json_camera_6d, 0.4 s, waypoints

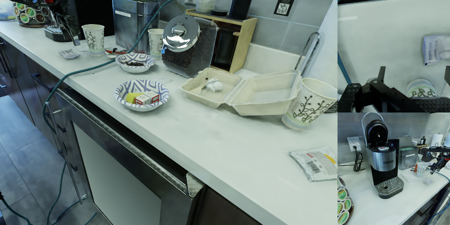R -364 -267 732, 3 74 67, -68 -47 56, 85. Camera 302, 7 -82 -57
{"arm": {"position": [-0.364, -0.267, 0.732], "rotation": [-0.729, 0.477, -0.490, -0.683, -0.472, 0.557], "gripper": 0.085}}

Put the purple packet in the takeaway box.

{"arm": {"position": [-0.400, -0.283, 0.748], "rotation": [-0.738, 0.497, -0.456, -0.671, -0.464, 0.579], "gripper": 0.085}}
